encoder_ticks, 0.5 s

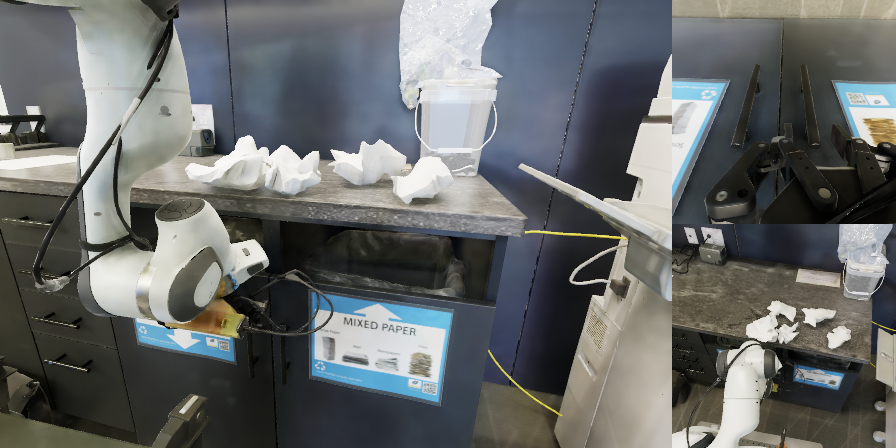R joints 12 69 -2 -112 11 208 1, 597 73 -283, 46 -1 -89, 1 100 -1, 48. Camera 35 -250 151, 93 21 -31, 23 -97 2
2190,2833,2024,778,2169,4417,2063,48

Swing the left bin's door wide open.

2174,2833,2031,788,2156,4391,2062,49
